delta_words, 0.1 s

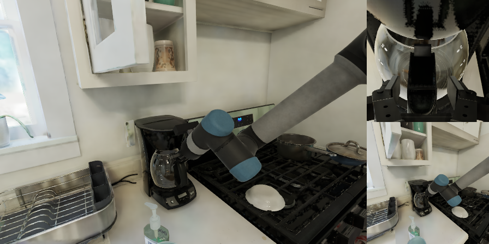R -30 306 626, -41 67 62, 83 0 56, 51. Camera 485, -1 24 97, 100 4 0

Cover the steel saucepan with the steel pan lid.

R right 15 up 23 near 23 tipaway 0 close 1
